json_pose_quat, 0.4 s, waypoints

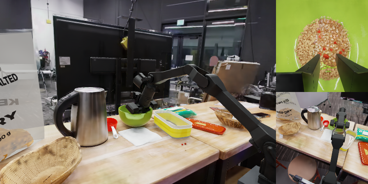R 581 84 51, 44 6 -90, 15 -99 1, 22. Camera -111 597 339, 79 -58 -18, -58 -81 5
{"arm": {"position": [0.581, 0.084, 0.051], "rotation": [0.014, -0.972, -0.072, -0.225], "gripper": 0.022}}

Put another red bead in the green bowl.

{"arm": {"position": [0.476, 0.071, 0.146], "rotation": [-0.002, -0.975, 0.095, -0.201]}}
